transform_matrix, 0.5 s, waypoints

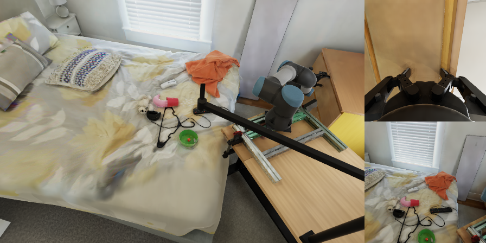R 673 -512 -30, -5 -98 -17, -3 -17 98, 85. Camera -867 418 1056, 62 13 -77, 20 -98 0
matrix: 0.999 -0.028 -0.047 0.673 -0.051 -0.174 -0.984 -0.512 0.019 0.984 -0.175 -0.030; gripper: 0.085

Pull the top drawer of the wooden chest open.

matrix: 0.999 -0.029 -0.046 0.675 -0.051 -0.172 -0.984 -0.510 0.020 0.985 -0.173 -0.034
